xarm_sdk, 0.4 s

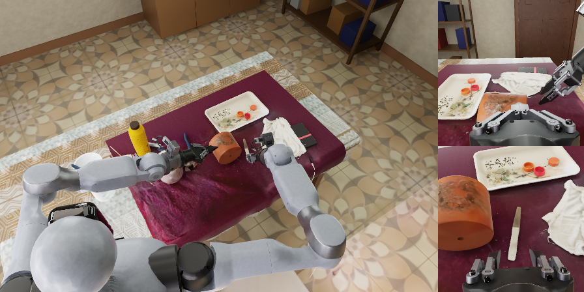R 511 -521 62, 61 8 -79, 13 -99 0, 49. L 524 -362 145, 36 -87 -33, -92 -38 0, 0. Camera -239 -227 1218, 58 -11 -81, -19 -98 0
right.set_servo_cartesian([511.1, -520.8, 61.8, -179.7, -37.9, 7.2])
right.set_gripper_position(459)
left.set_servo_cartesian([524.4, -361.8, 144.8, 179.3, -70.8, -67.0])
left.set_gripper_position(0)

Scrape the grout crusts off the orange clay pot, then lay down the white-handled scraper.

right.set_servo_cartesian([544.0, -515.7, 20.8, -180.2, -38.1, 7.9])
right.set_gripper_position(315)
left.set_servo_cartesian([524.3, -361.9, 144.7, 179.4, -70.8, -67.1])
